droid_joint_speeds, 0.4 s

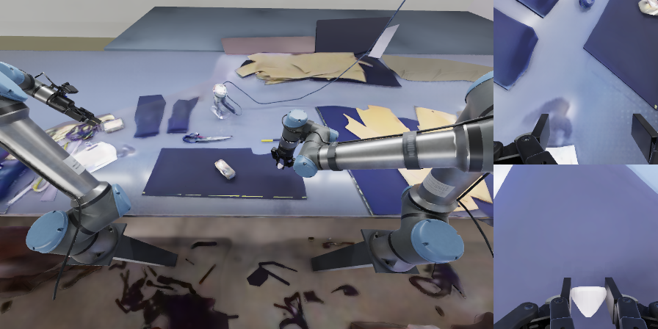R joints -29 -109 -110 -49 90 96, 379 -185 66, 1 1 -100, -58 -82 -1, 32. L joints -46 -115 -83 -108 64 104, 523 756 193, -10 -68 -73, -77 -41 49, 75. Camera -112 -14 770, 57 1 -82, 2 -100 1

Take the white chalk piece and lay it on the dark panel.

[-0.01, -0.14, -0.07, 0.20, 0.01, -0.01, 1.00, 0.19, -0.10, 0.15, 0.38, 0.34, -0.52, 0.15]
